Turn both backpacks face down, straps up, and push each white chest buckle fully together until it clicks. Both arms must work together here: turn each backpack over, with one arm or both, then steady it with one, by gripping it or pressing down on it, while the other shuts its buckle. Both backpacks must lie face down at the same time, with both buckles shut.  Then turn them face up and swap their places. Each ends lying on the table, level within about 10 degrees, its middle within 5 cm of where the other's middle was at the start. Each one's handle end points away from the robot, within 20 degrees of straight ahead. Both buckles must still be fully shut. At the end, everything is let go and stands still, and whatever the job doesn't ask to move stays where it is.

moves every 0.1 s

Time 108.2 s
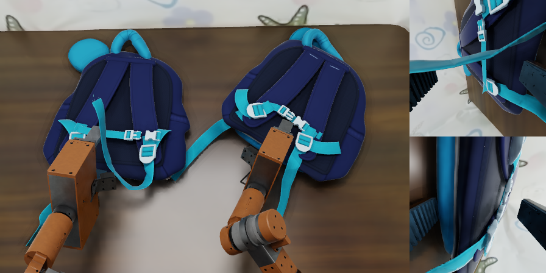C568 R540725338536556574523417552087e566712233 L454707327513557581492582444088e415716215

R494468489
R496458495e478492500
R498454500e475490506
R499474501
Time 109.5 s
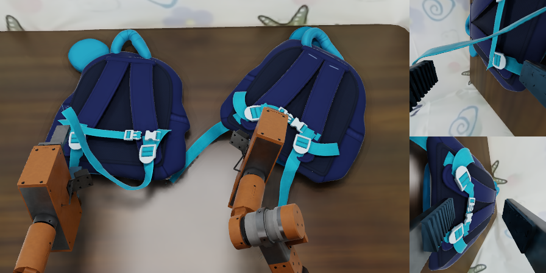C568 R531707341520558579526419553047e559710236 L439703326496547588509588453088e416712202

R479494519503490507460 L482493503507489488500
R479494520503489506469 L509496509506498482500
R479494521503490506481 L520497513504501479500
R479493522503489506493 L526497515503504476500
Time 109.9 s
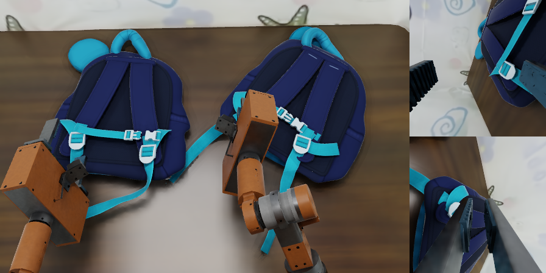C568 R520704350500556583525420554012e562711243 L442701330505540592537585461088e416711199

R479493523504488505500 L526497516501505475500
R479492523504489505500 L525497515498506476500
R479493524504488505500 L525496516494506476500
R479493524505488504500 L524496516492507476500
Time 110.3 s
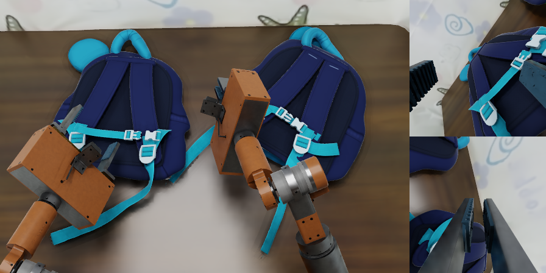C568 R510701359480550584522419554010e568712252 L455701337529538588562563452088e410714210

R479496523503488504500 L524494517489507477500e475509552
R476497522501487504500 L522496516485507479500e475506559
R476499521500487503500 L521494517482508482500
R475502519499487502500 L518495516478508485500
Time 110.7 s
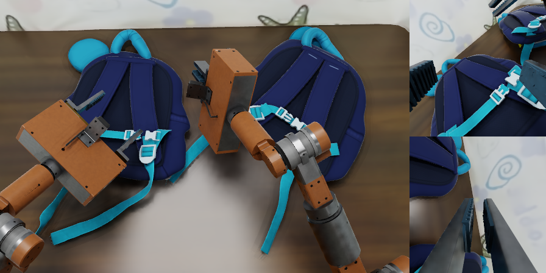C568 R500701367462548579516419556010e573711263 L464700342549545575570530435088e401716231

R473505516497487501500 L516493515476507490500
R474506515496487500500 L513494515474506495500
R474507514495488499500 L512494515474503501500
R474509512494489498500 L510495514474500505500
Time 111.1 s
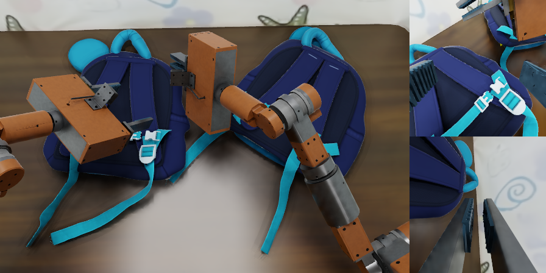C568 R487704373447553566503424565010e575706278 L470700347559569543566490426088e400708270

R474511510494489497500 L510497509477494509500
R474511509495489497500 L509498506481489514500e534471556
R476513508495490497500 L509500499485484514500
R478515507495491497500 L505503494489480515500
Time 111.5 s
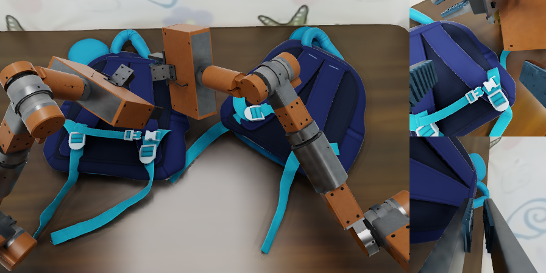C568 R476711376440561551489430571010e571699289 L473701348536588530583485446088e413698292

R481515506496492497500 L504505488491479514500
R484515505497493497500 L502506486493478512500
R488518504497495498500 L501510485492478510500
R491517503498496498500 L501513484490479509500
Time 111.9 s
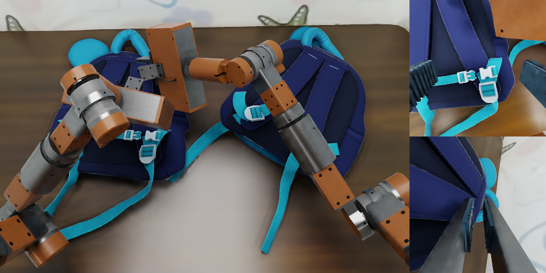C568 R469718378438566542479434572010e568695294 L473705342509597524598496478088e428696294

R495516501 L501521487491483506500
R497515501 L501527490494488503500
R499508501 L500518494496494501500
R500502500 L500504498
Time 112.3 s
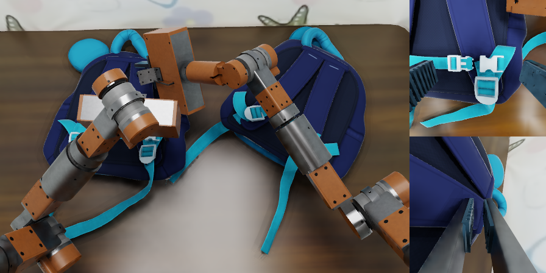C568 R468723379438567541478435572010e567694294 L473714338501599516600500493088e433698290

hold
hold
hold
R500502500
R500504500
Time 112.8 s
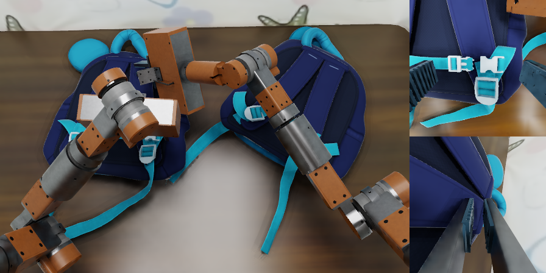C568 R468723379438566541478434572010e567694294 L473714338502599516600500494088e433698290

R500504499
R500504499
R500505500
R500505500
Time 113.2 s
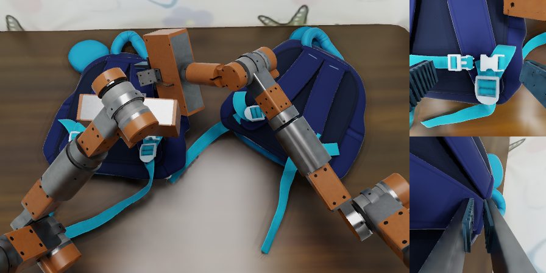C568 R468724379438566542478434572010e567695294 L473714338502599516600499494088e433698290

R500504500
R500504500
R500505500
R500505499
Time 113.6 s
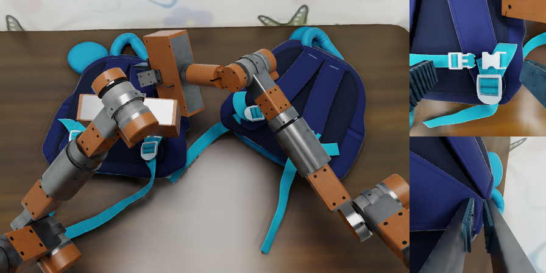C568 R468725379437566542478433571009e567695293 L473714338502599516600499494088e433698290

R500500500
R500500500
hold
hold
R500502500
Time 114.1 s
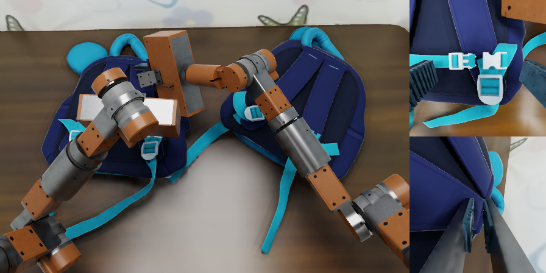C568 R468725379437566542478434572009e567695293 L473714338502599516600499494088e433698290

R500503500
hold
hold
hold
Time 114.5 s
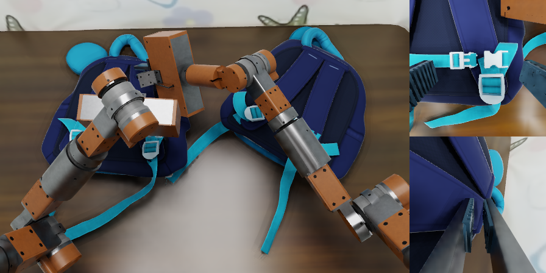C568 R468726379437566542478434572009e567695293 L473714338502599516600499494088e433698290

hold
L500507505500498500490
L499513509501497499490
L498515506500498499495
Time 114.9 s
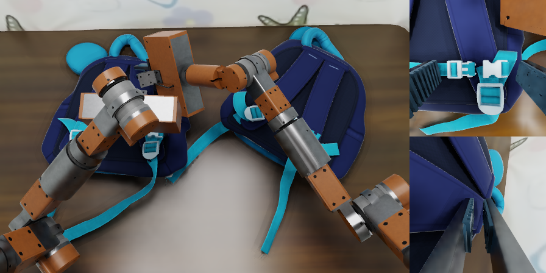C568 R468726379437566542478434572009e567695293 L473716341503598518600498495080e432698290

L499515502
L501509500500500500480
L503502499500500500480
L506500500500500500471
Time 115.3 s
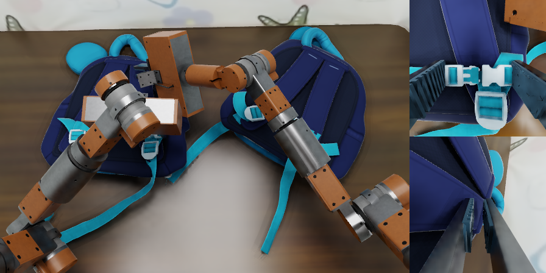C568 R467726379437566542478434572009e567695293 L474719341503598517600498496060e431700288

L509500500500500500478
L506500499500500500478
L502500500500500500487
L501500500500500500491
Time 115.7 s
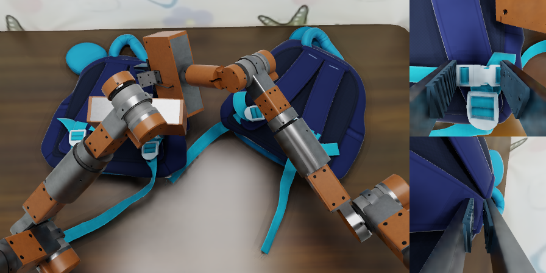C568 R467726379437566542478434572009e567695293 L476719341503598517600498496041e432699288

L500500500500500500492
L500500500500500500492
hold
R500487500
R500475499
R513471499493507502540
R525467501486514504540
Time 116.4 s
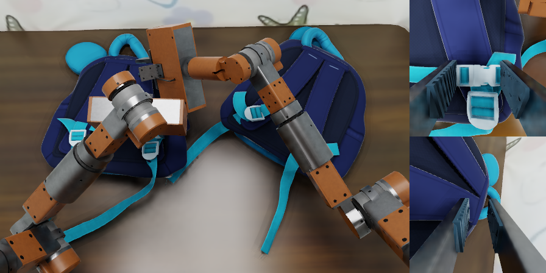C568 R471717377439569539484441579025e567694295 L476719341503598517600498496041e432699288

R530468501485517504540
R530470500485519504540
R530473498485520503540
R531475496486520503531
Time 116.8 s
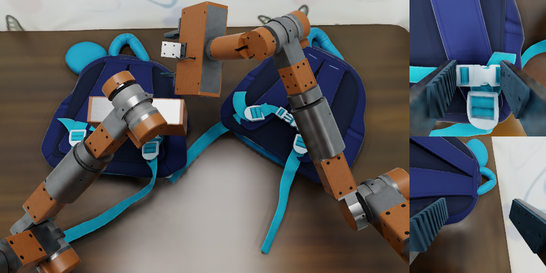C568 R486706377449577539512462592075e566691297 L476719341503598517600498496041e432699288

R531479493487521502519
R532484493488522501506
R531489490488523500500 L502500503500495500490
R532493488488524499500 L503500507500489500490
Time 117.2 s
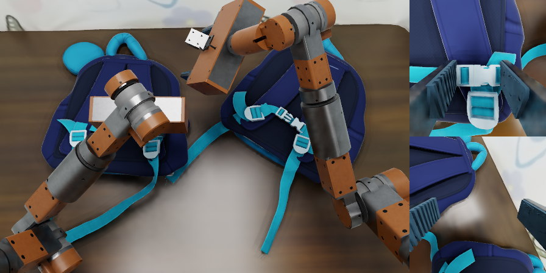C568 R499701374461583539541478589087e564690297 L476719341502598517600498499041e433699288

R532500486489524499500e498500498 L504500510500485500490
R532505484490525498500e499503496 L505500513500483500490
R531508483491525497500 L504500515500482500490
R529510482491525498500 L504500516500480500490
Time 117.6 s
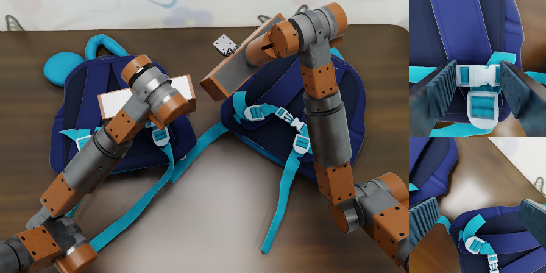C568 R513703367479591537571489569087e562690296 L478719347498598518597498524041e440696289

R527509483491525499500 L503500517500480500490
R526508485492526500500 L502499517500482500490
R524507487493526500500 L500499516500483500490
R523507487494526500500 L500499515500484500490
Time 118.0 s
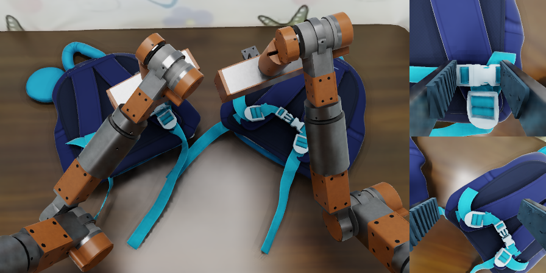C568 R525707360494595530593494536087e560692293 L478719355493598516586498551041e446692292

R521506488495526501500 L500500508500491500518
R520506489496526502500 L500500502500498500518
R518504490497526502500 L500489500500500500511e496495508
R517503491497525501500 L500478500e498490513
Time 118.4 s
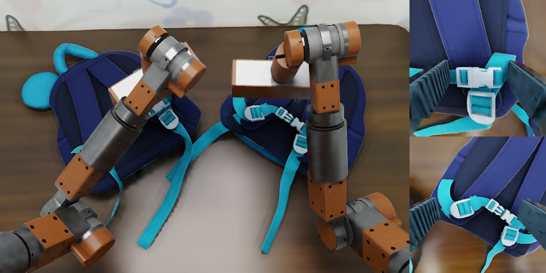C568 R536709355505597523600497491087e557693289 L478717356491599514581499558058e447691293

R516504492497525501500 L516474498507499492460
R515505493498525502500 L534474493514499484460
R514508493498524502500 L544483491517498482461
R514511493498523502500 L549493493517496482474
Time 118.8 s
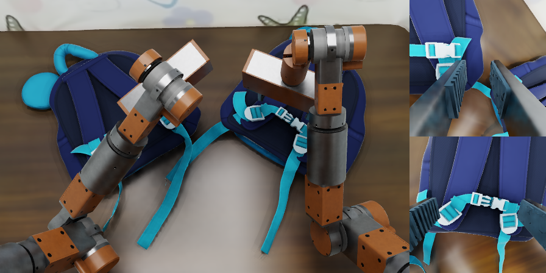C568 R543712352510598517589499454087e554693286 L493707355511592537576468557019e450695286

R512517494499518502500 L551498492516496481486
R509523495499514501500 L551500492516496479495e494525462
R504514496499507501500 L549506487512496478500e492525456
R501504498e506503500 L548508484511496478500
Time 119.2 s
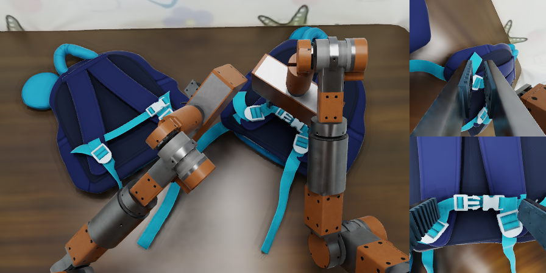C568 R546719350511598514580499440087e554695282 L512706354532576556559437551011e449704271

Re506501504 L546513478508496478500
L545518473506496478500
L536527475503497482500e502511436
L530533478502498485500e504506440
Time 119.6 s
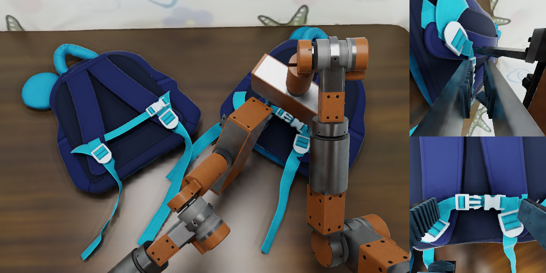C568 R546719350511598514580500441087e555696283 L533713345551552568529415544010e448711245

L517534486500498491500
L508533491499500496500
L502518497
L499506499e504499492
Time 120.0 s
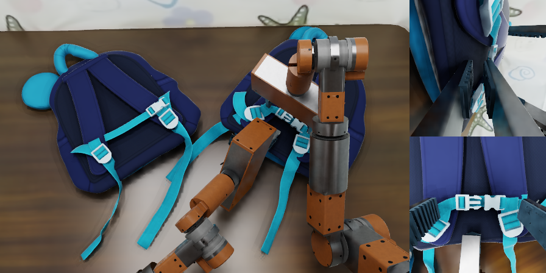C568 R546719350511598514580500441087e555696283 L537723342554549568523413544010e447712236

Le506498494
hold
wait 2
L500502500
L500504500
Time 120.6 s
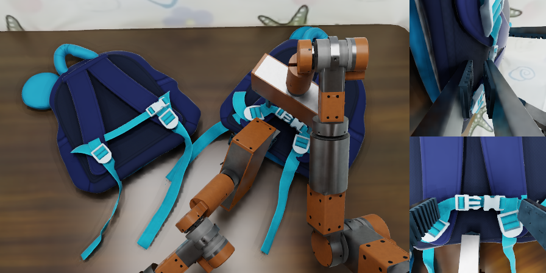C568 R546719350511598514580500441087e555696283 L537723342554549568523413544010e448712234

L500504500
L500505500
L500505500e504498493
L500505499e505498492
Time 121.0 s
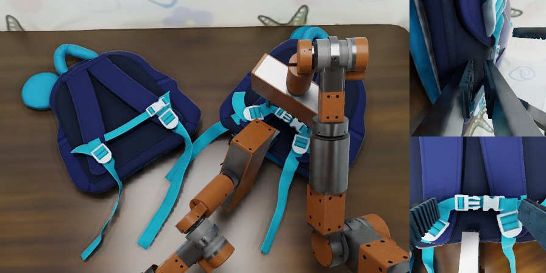C568 R546719350511598514580500441087e555696283 L537725342554548569522413543010e449712233

L500505499
L499506500
L500500500
L500500500
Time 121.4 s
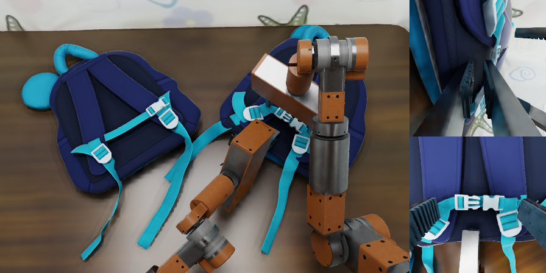C568 R546719350511598514580500441087e555696283 L537725342554548569522412543009e449711233

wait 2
L500502500
L500503500
L499503499
hold
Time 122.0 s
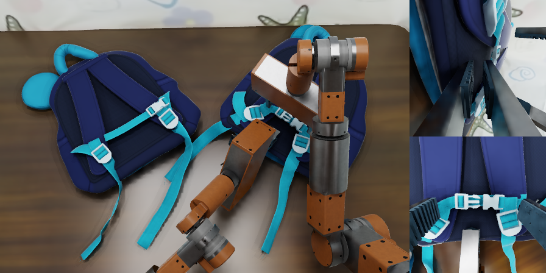C568 R546719350511598514580500441087e555696282 L538725342555547569522412542009e449711233

hold
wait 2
R501507501502501502484
R502514502504503504484
R502516500502503503492
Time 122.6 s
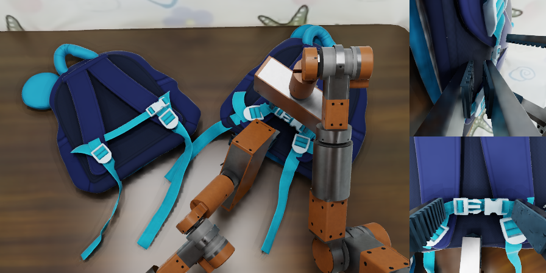C568 R546722351508598517579505439073e556698279 L538725342555547569522412542009e449711233

R501516499501501502500
R501509499
R501502499
hold
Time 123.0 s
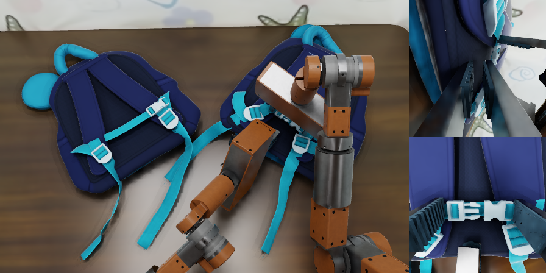C568 R546725351507598518578506438072e557700277 L538725342555547569522412542009e449711233

hold
R500502499
R500504499
R500505500
R500500500
R500500500
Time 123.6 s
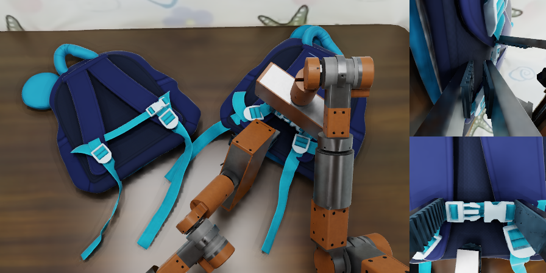C568 R546726351507598519578506438072e557700276 L538725342555547569522412542009e449711233

hold
R500500500
R500498500
R501498500
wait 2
R500499500
hold
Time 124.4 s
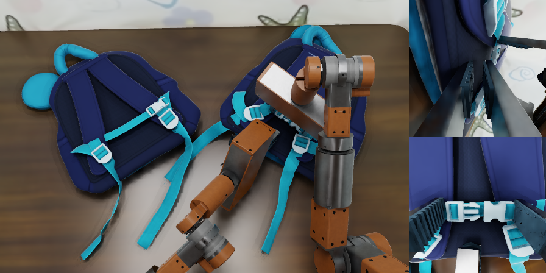C568 R546726351506598518578506438072e557700277 L538725342555547569522412542009e449711233

R502500498500500500482
R504500497500500500482
R504499497500500500478
R504499496500500500484
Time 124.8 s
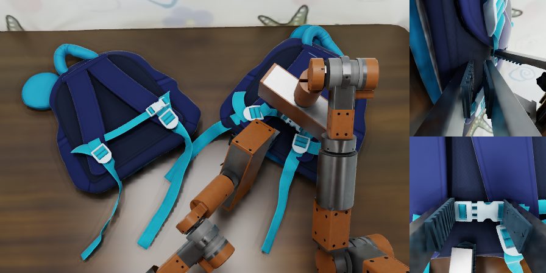C568 R548726350507598518578506438047e557700276 L538725342555547569522412542009e449711233

R503500497500500500483
R502500499500500500489
R501500500500500500492
R500500500500499500492
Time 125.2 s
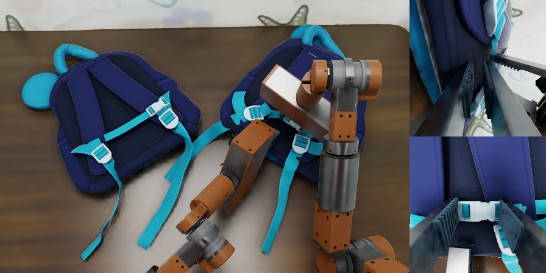C568 R548726349506598518578507438041e558701276 L538725342555547569522412542009e448712231

R500500500500499500492
hold
L494492491506501498500
L487482481512503495500
L485486477514504494500
L485493478515503495500e478500459
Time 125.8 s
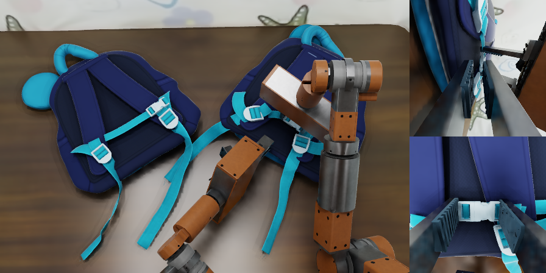C568 R548725349506598519579507439041e558701276 L533720335560531574518405525009e440714223

L493501488507501498540e495497473
L499510499500500500540
R500494500 L503503505500500500540
R500488500 L504502505500500500540
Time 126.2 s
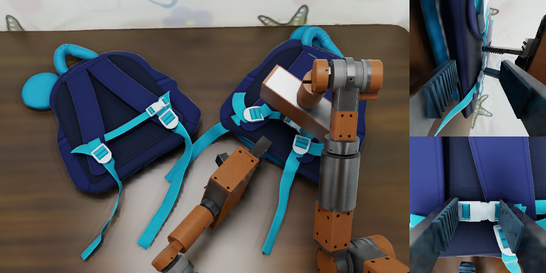C568 R549724349506598518579506438041e558700277 L532722334561527575517404522050e439713217

R500484502 L507501507501500499540
R500482503 L508501510501500500532
R500482503 L512502515501500499520
R500482504 L516501519502500498508e521495510
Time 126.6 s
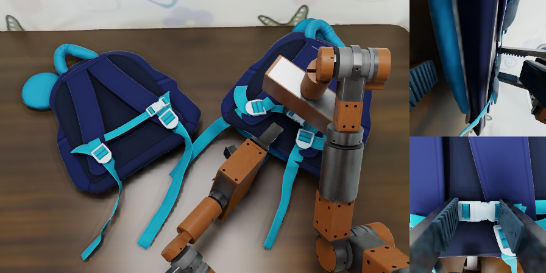C568 R549717349506598517578506438041e557698281 L537723339561525575515403520088e444712221

R500490503 L515501518502500498500e521494509
R500497502 L513501517502500498500
L507500509501500499460
L502499503500500500460
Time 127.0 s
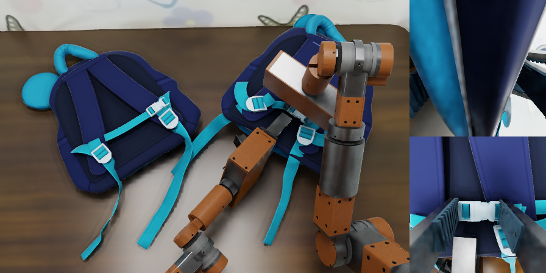C568 R549716350506598518578506438041e557697282 L541723344562523575513403518072e450711224

L500500500500500500460
L500500500500500500460
L500500500500500500460
L500499500500500500460
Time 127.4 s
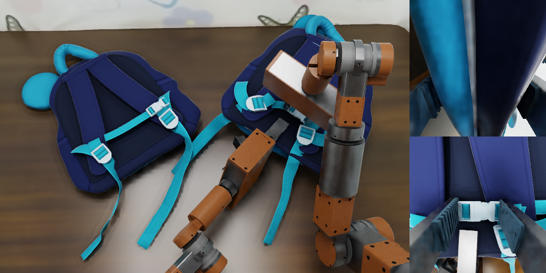C568 R549715350506598518579506438041e557697282 L541724344562523575514403519050e449711224

L500500500500500500460
L500500500500500500460
hold
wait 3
R500500499500499500517
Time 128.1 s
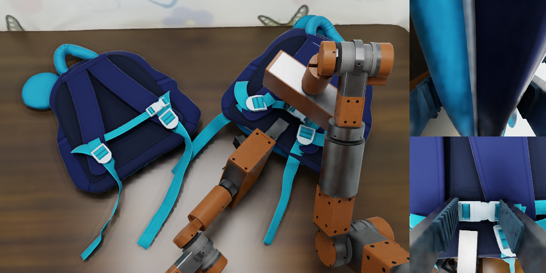C568 R549715350506598518579506439045e557697283 L541724344562524575514403519050e449711224

R500500500500499500517
R500501500500500500510
hold
hold
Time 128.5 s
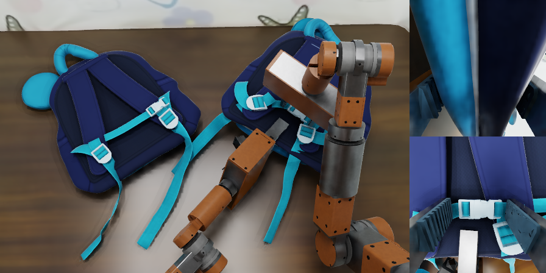C568 R549715350506598518579507439057e557697283 L541724344562524575514403519049e449711224

hold
R500493500
R500486500
R512470497511500496530
R524456494522501493530
